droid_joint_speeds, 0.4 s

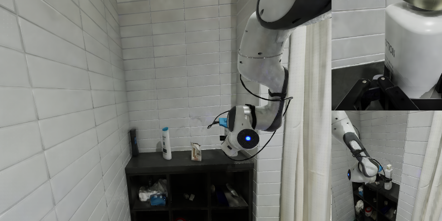R joints 18 25 -34 -132 -144 139 -4, 593 -251 449, 69 -64 -32, -68 -73 -1, 60. Camera 80 420 740, 89 -44 -13, -45 -89 -7

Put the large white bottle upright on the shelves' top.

[-0.25, 0.32, 0.11, 0.49, 0.00, 0.18, -0.01, 0.77]
